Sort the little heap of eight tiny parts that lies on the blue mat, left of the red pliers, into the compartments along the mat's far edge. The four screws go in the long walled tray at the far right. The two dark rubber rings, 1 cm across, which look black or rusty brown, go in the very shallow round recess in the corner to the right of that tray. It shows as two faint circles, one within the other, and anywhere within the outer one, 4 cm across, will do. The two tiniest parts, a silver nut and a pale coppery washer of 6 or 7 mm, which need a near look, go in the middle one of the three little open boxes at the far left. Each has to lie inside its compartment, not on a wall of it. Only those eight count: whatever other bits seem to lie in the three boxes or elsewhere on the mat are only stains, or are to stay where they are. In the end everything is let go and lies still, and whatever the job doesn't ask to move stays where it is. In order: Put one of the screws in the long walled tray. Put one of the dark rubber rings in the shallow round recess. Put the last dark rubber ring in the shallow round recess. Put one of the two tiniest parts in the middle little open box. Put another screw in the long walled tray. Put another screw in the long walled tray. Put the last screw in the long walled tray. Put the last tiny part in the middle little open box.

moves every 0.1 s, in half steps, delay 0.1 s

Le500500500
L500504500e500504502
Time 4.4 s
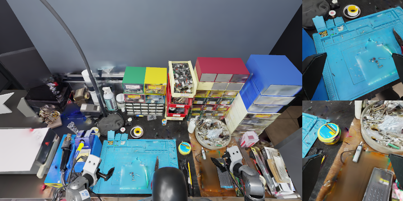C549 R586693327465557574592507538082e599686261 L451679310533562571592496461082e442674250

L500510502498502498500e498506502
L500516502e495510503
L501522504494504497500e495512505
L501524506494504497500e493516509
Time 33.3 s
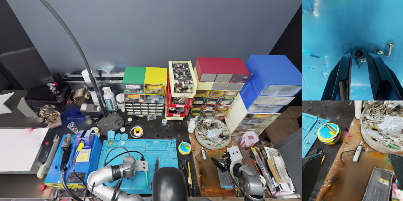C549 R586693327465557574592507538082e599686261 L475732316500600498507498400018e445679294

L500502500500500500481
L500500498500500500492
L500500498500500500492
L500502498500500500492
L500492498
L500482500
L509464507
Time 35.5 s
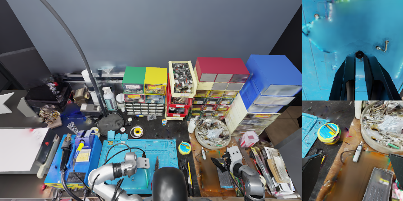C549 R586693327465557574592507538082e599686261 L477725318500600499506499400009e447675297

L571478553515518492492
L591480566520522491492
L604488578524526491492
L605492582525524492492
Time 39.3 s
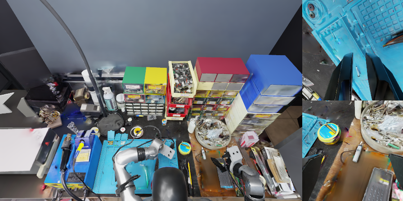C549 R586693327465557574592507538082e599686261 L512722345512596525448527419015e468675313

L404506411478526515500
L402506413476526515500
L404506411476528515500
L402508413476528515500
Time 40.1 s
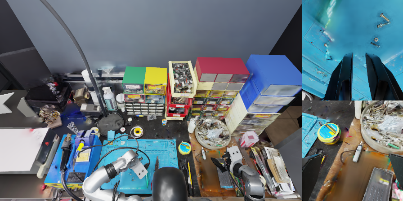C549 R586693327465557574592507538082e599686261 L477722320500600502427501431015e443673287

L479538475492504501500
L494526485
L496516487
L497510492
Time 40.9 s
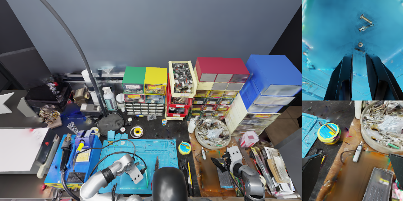C549 R586693327465557574592507538082e599686261 L473727316499600499425499434015e441675283

L499504496
hold
hold
hold
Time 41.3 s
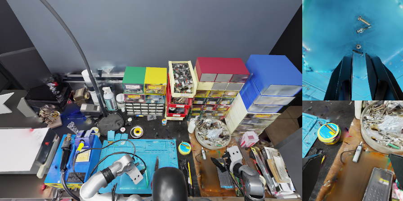C549 R586693327465557574592507538082e599686261 L473728316499600498425498434015e441675283

hold
L502504498500506500500
L502508498500510500500
L504512499500514500500
L502510500502512500500
L502510500502508500500
L500512502
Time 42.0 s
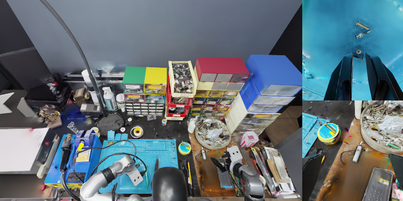C549 R586693327465557574592507538082e599686261 L474730315499600498421498438015e441675283

L500510502
L500510502
L502508502
L502508502
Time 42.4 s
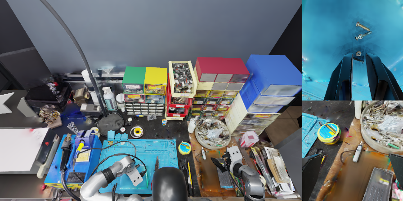C549 R586693327465557574592507538082e599686261 L474731315499600498421498439015e441675283

L502508502
L500506502
L500504502
L500500500
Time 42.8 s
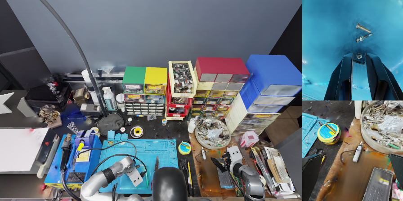C549 R586693327465557574592507538082e599686261 L474732315500600498421498439015e441676284

hold
L500498500
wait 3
L500500502500500500485
L500500502500500500485
L500500502500500500495
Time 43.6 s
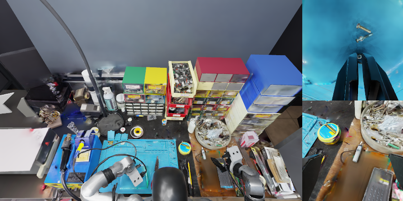C549 R586693327465557574592507538082e599686261 L474732315500600498421498439005e441676284

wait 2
L500490500
L500482500
L497464510
L491452517
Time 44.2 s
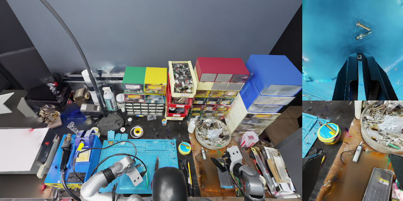C549 R586693327465557574592507538082e599686261 L474730315499600498421498439005e441675283

L492464515
L497482508
L500496502
hold
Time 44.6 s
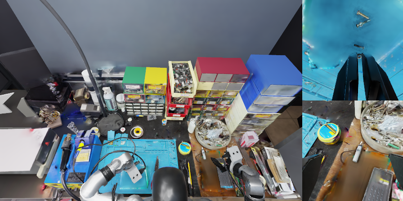C549 R586693327465557574592507538082e599686261 L473726317499600498421498439005e442674283

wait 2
L491490519506492501496
L480480538512484502496
L462478569518472505496
L448480589523464505496
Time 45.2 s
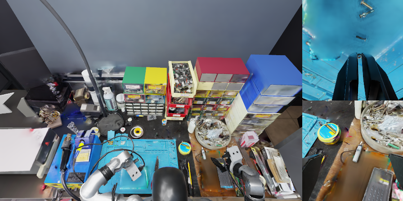C549 R586693327465557574592507538082e599686261 L471724321499600501424500435005e442674284

L440488604527460506496
L438492608530458504496
L436496608530458504496
L432498605530458502496
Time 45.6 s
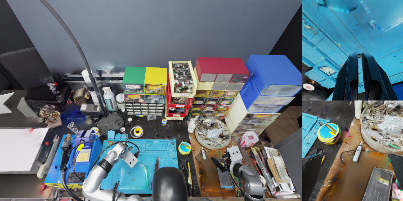C549 R586693327465557574592507538082e599686261 L462722337495599515440509421005e443675288

L430502605530458502496
L430504607532458501496
L440512590524470500496
L447518571516480500496
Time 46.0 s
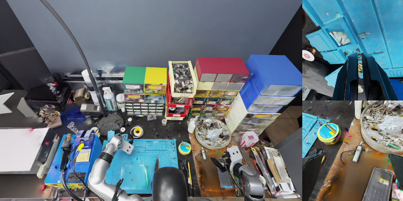C549 R586693327465557574592507538082e599686261 L452723355489595529459523412005e446677296

L466520541508490501496
L478522523504496503496
L486512510
L493504505
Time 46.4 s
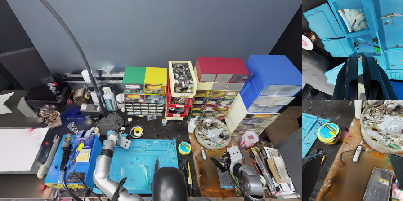C549 R586693327466557574592507538082e599686261 L447727362488594533464527410005e449679301

L493498503
L496498501
L496498501
hold
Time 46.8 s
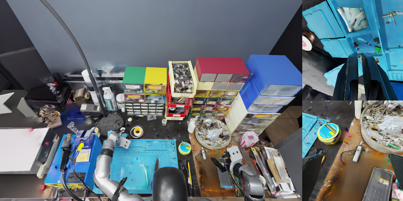C549 R586693327466557574592507538082e599686261 L447728362488594533464527410005e450680301

hold
hold
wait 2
L504506499
L507512497
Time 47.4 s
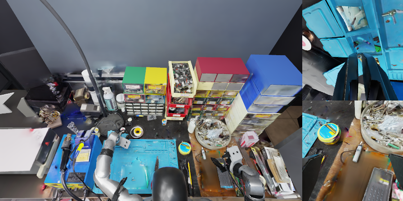C549 R586693327466557574592507538082e599686261 L446728363487593533464526411005e450680301

L507514497
L501514496
L498510498500500500514
L498506498500500500506
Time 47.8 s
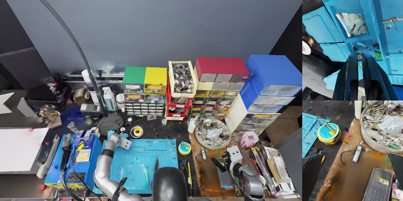C549 R586693327466557574592507538082e599686261 L447729362487593534464527411005e449680301

L498504498
L499504496
L499504496
L498502498
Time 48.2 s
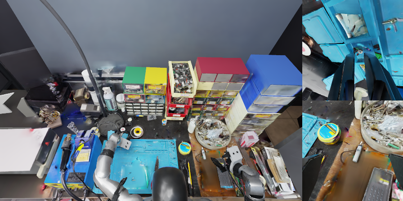C549 R586693327466557574592507538082e599686261 L448730362487593534463527411011e449680301

hold
hold
hold
hold
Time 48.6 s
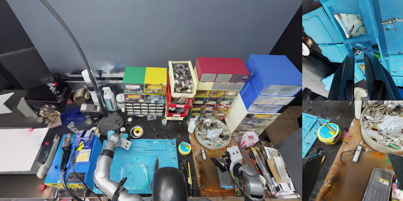C549 R586693327466557574592507538082e599686261 L447730362487593534464527411011e449680300

hold
L503480490498498498500
L509460483
L532452450494482489500
L553456425487468480500
L567476401481458475500
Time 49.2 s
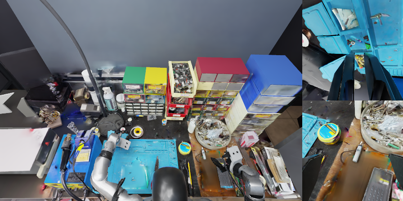C549 R586693327466557574592507538082e599686261 L447725359486594531468526409011e448678298

L574488396479458475500
L571496391477456478500
L569498389477454480500
L567502389476454484500
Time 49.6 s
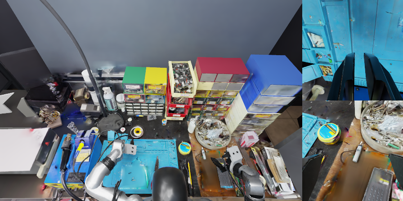C549 R586693327466557574592507538082e599686261 L459722339493599515499515401011e444675291

L563504388476452486500
L552514407479462491500
L542524423485470494500
L523530451490484497500
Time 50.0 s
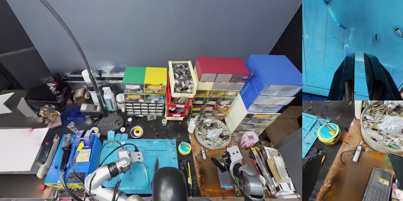C549 R586693327466557574592507538082e599686261 L469724321499600501524501403011e444674291

L512526473496494499500
L505514493
L504506499
hold
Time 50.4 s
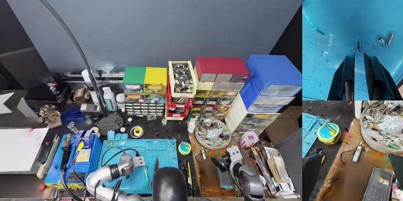C549 R586693327466557574592507538082e599686261 L471728316500600498529498404011e445677293

hold
hold
L500506498
L500510500
L500514500
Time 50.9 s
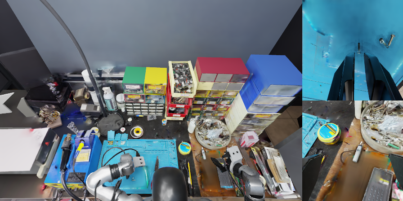C549 R586693327466557574592507538082e599686261 L471728316500600498529498404011e445677293

L500510500
L500510500
L500512500
L500512500
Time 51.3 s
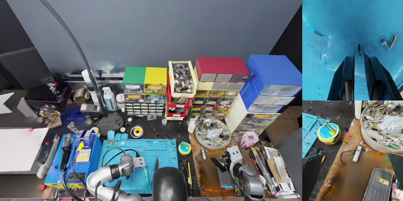C549 R586693327466557574592507538082e599686261 L471730316500600498530498404011e444679293

L502510500
L502508502e500490498
L502508500e500490498
L501510496
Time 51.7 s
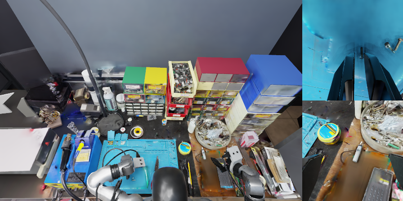C549 R586693327466557574592507538082e599686261 L471731317499600499529499404011e445679293

L497512493
L499508496
L498506498
L500500500
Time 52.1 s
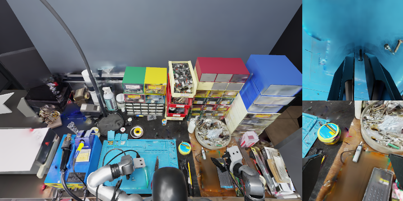C549 R586693327466557574592507538082e599686261 L471732316500600498529499404011e445678293

hold
hold
hold
hold
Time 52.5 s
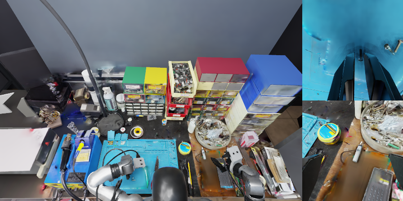C549 R586693327466557574592507538082e599686261 L471732316500600498529498404011e445678293

hold
L500502502502500500489
L500502500502500500489
hold
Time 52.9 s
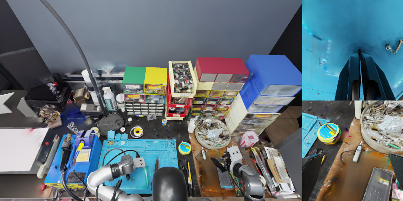C549 R586693327466557574592507538082e599686261 L471732317499600498529499404002e445678294

hold
hold
hold
L500492498
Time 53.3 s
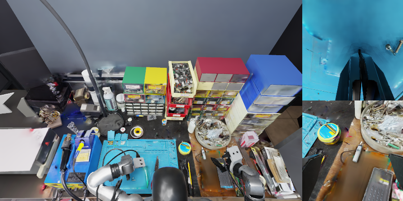C549 R586693327466557574592507538082e599686261 L471732317500600499530499405001e445678293

L500482498
L505466507
L510454518
L506466513
